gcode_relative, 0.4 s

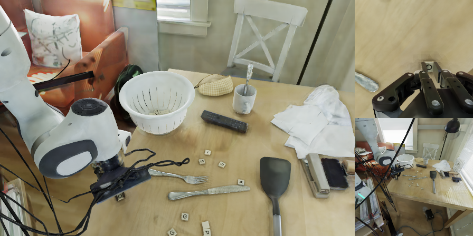R 348 44 18, -2 -1 -100, -100 3 2, 17. Camera 318 -369 680, 36 63 -69, 85 -53 -3

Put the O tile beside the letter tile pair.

G91 G1 X-0.3 Y7.2 Z-0.9 A0.0 B-0.1 C0.2 S0.0
